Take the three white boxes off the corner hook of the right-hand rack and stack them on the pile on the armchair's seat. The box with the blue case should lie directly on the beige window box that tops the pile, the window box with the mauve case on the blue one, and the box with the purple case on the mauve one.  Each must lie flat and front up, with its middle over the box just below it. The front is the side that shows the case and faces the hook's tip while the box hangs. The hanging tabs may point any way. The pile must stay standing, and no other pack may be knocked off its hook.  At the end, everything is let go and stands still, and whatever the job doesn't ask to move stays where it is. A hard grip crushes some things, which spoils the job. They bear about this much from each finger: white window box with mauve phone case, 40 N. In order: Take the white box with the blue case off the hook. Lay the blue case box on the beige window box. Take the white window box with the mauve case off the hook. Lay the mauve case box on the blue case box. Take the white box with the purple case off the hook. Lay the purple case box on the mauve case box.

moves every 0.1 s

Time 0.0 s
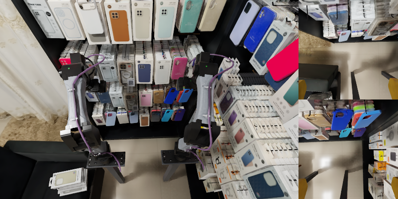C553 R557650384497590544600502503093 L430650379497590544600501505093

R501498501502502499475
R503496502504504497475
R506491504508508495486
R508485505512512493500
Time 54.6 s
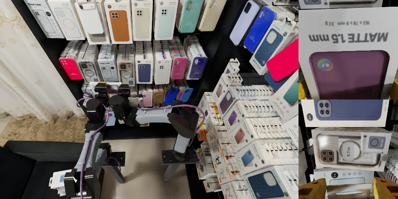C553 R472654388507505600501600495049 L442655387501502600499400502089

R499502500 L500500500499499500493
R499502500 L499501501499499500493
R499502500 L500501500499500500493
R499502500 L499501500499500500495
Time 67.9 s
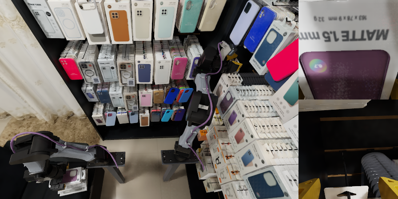C553 R618616403599488501501503400063 L377756291505600498484503599092

R501505505 L493468498499500505500
R501505505 L495463499499500504500
R501505505 L499469500
R501505505 L502473501
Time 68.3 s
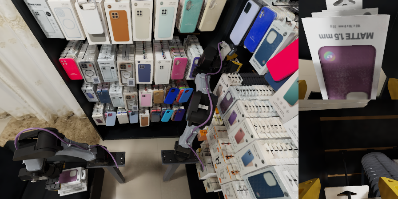C553 R618616403599489501501502400063 L375748290501600497484503599092

R500504504 L503477501501500498500
R500502503 L502476501
L498476500
L495477499
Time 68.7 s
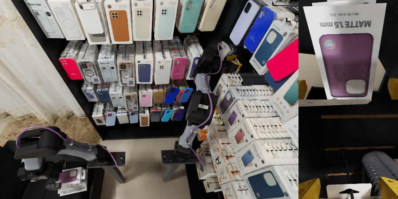C553 R618617404599489501501501400063 L377745291505600498484503599092

L495478499
L494479499
L495478499500500502500
L494479499
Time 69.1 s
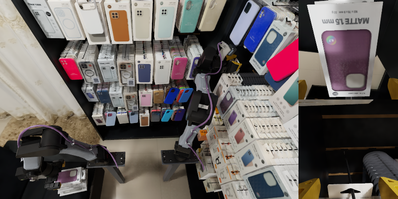C553 R618617404599489502502501400063 L377742291505600498484503599092

L493481499
L494484499
L494486499
L493487499
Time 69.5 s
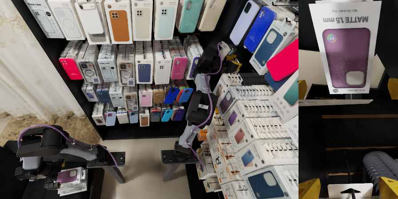C553 R618617404599489502502501400063 L377741291506600498484503599092

L493487499499500503500
L493489499499500503500
L496493499
L499498500
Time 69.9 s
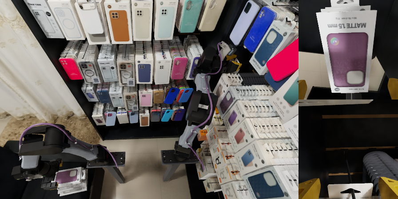C553 R618617404599489502502501400063 L375738290503600498484503599092

hold
hold
hold
hold
R500500500501501500495
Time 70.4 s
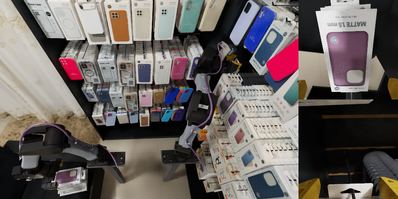C553 R618617404599489502502501400062 L376737290504600498484503599092

R500500500501501500495
R500500500501501500493
R500500499501501500493
R500499499501501500493
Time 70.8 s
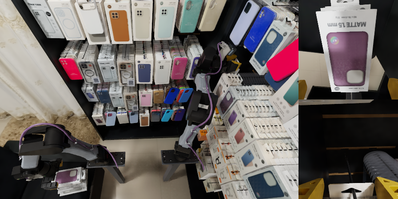C553 R618617405599489502502501400053 L376737290503600498484503599092

R500499499501501500493
R500500499500501500493
R500501499500501500493
R500501499500501500495
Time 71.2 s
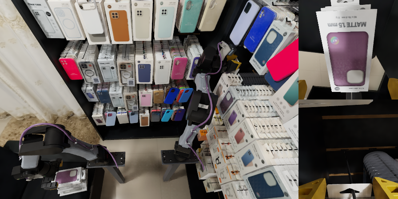C553 R618617405599489501502502400049 L376737290503600498484503599092

R499501499500501500495
R497500499499500500506 L500497500500500501500
R496499499 L500494500500500502500
R491498498499498500500 L499487501499500505500
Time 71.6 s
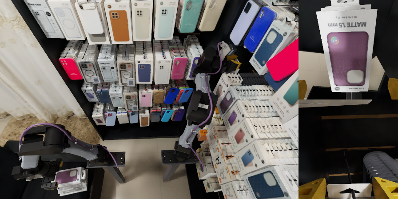C553 R618617404599489501501502400049 L375737290503600497484503599092

R487496497499497500500 L498480502499500508500
R479495496499495500500 L496476508498500510500
R472494496498493500500 L496478513499500510500
R468493494498491500500 L493482523500500511500
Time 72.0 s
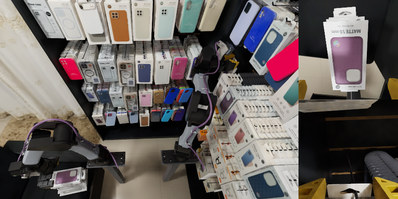C553 R614616405599488505505503400049 L373729292493600495484504599092

R468494493497491500500 L490485530501500512500
R472493492497492499500 L487485536502500514500
R474492491496493499500 L484484538503499515500
R475491491496493499500 L483483539505498516500
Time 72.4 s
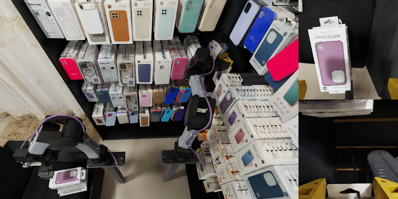C553 R605614405598488513513502401049 L370724302482598496488502599092

R474489491497493499500 L483482540506498516500
R470491490497491499500 L485482541508498516500
R467494489497489500500 L487481543509498516500
R465499487496487501500 L489481544511498516500
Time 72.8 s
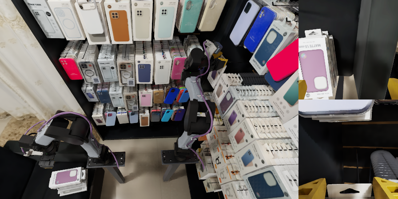C553 R596612404597488521522501402049 L367719314470595499489497599092

R465502485496485502500 L491480545512499516500
R476503488497489502500 L492485532510498512500
R475508488497487504500 L494484533511499512500
R472513489496485505500 L495483537512499512500
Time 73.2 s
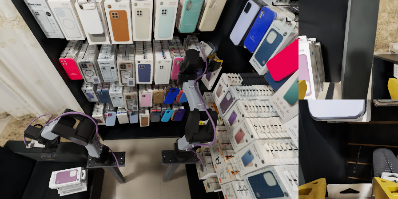C553 R588611400594491532532501405049 L366715324461592505490490599092

R476513491496486504500 L496486532511500511500
R473514488497485506500 L497482535513501511500
R470518488498483508500 L498481537514500512500
R473518491498485507500 L499484531512500510500
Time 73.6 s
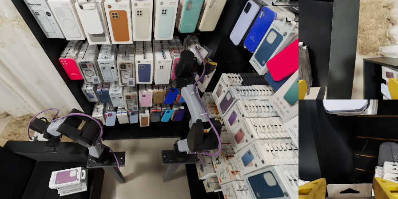C553 R579613397590496544545502410049 L367711334454588513493482598092

R471520489501485509500 L501481536514502510500
R470524488503486511500 L502479537516502510500
R474522490502488510500 L502483532514502509500
R473522487504489511500 L505480537515503509500
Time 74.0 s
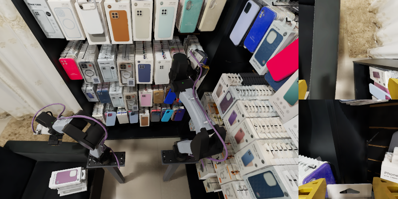C553 R570616396583502556555509417049 L369706342450584522496473596092

R473522486506489513500 L506478538517502509500
R477518486506491511500 L505481533515502508500
R477518485508491513500 L507478534517502508500
R476519484508492514500 L509476536518503508500
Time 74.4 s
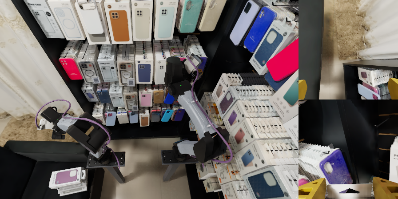C553 R561620394576507565562521425049 L372702351446579531500464593092

R480517485507493512500 L509480531516503507500
R479518484507493512500 L511476533517504507500
R480517482509494514500 L514475535519504506500
R483515483507495511500 L513478531517504506500
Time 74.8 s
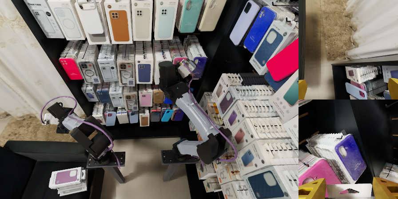C553 R551624392567511574567535434049 L377697360445573541505454588092

R483516482508495512500 L515476532519504505500
R483518482508495512500 L517474533520504504500
R486515482507496510500 L515477529518504504500
R485514482508496511500 L518474530519505504500
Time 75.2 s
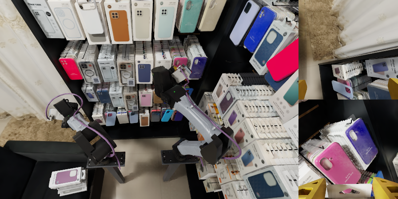C553 R543627390558513580568547443049 L383693367446566551509444582092

R484515482509497513500 L521473530520506503500
R488513484508498510500 L518476526518505503500
R486514485509498511500 L521473526520506502500
R483516487510497513500 L524471527521506501500
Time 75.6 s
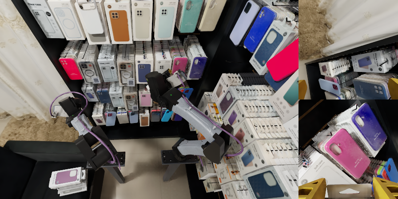C553 R534631388550514585566557452050 L389688373448560561512434574092

R486512488509498512500 L522475524519506501500
R483512492510499515500 L524472524520507501500
R479512496511499518500 L525472523521507500500
R479513498510499515500 L524474522519507500500
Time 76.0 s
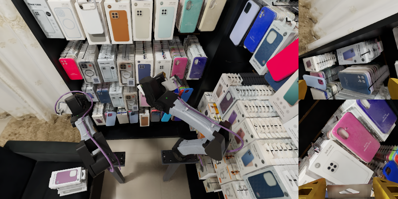C553 R526635387542515589560569460050 L397683379453552571515426565092

R475516501510499516500 L526472521520508499500
R473516503510500518500 L528471520520508498500
R473514503510500517500 L527473518519508498500
R471516504510499518500 L530470517520509497500
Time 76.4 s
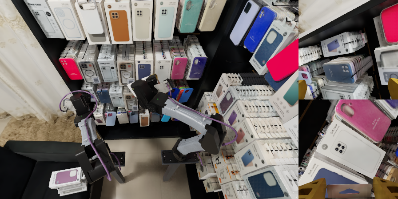C553 R515640389536515592551579467050 L405678383459545580517418555092

R471514505511499520500 L531470515521509496500
R474514504510499519500 L530472514520509496500
R470515505510499520500 L531470512520509496500
R468516505511498521500 L533469511520510495500
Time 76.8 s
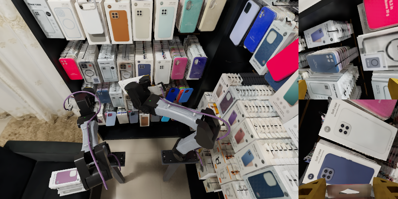C553 R506644392532514594540588474050 L412674386466538586516412545092

R471514504510498519500 L531471510519509495500
R469515505510497520500 L533470508520510494500
R467513506510496522500 L535469507521511493500
R472512504509497519500 L531472505519510494500
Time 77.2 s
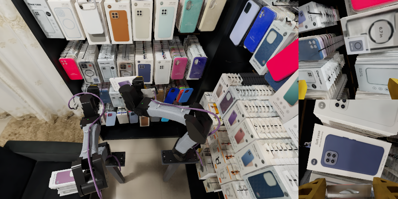C553 R494649395526510596524596483049 L423669388477528593512406531092

R471513502508496518500 L532469503519511493500
R473511501508495518500 L531469501519511492500
R475510501507495517500 L531471500518511492500
R479509498505495514500 L528473499517510493500
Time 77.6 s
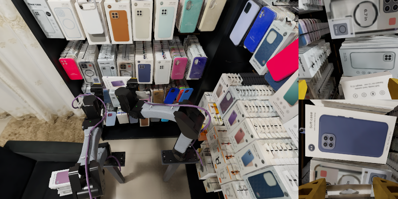C553 R485653396521507598512599490049 L432663388487519597507402520092

R482507496504495511500 L524476499515509494500
R485505494504496509500 L521478499514508495500
R487505494503496508500 L518479499513508495500
R490506495502496506500 L517480498512507496500
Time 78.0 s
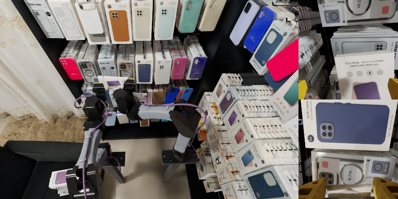C553 R480653396517506598505600494049 L436661388492514599503401514092

R494505496501497504500 L513482498511506497500
R494506495501497504500 L514482498511506498500
R493507493500497503500 L513483498511506498500
R492507492500496503500 L515483498511506497500
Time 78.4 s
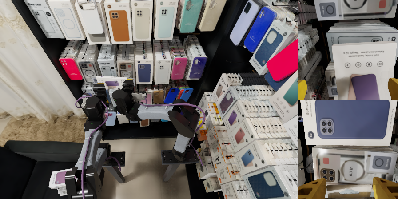C553 R478653395515505599503600495049 L439660387495511599500401511092

R493506492500496502500 L513482498511506497500
R496506494500497502500 L510483498510505498500
R498506496 L507484498510504499500
R499507496 L507485498509504500500
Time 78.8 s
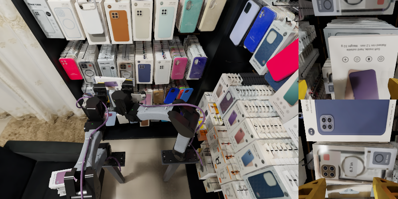C553 R477653394514505599502600495049 L440659387497510599499400510092

R499507496 L507486499509504500500
R499507497 L507487499509504500500
R499506497 L507487499509504500500
R500503498 L506487499508503500500
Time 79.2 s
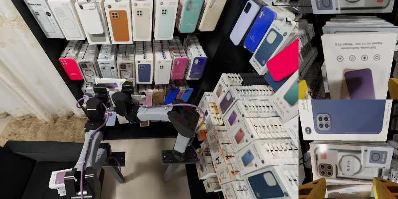C553 R477655393513505599502600494049 L441659387499508600499400508092

L504486499507502500500
L502488499506501500500
R500498500 L501493500503501500500
R500498500 L500498500
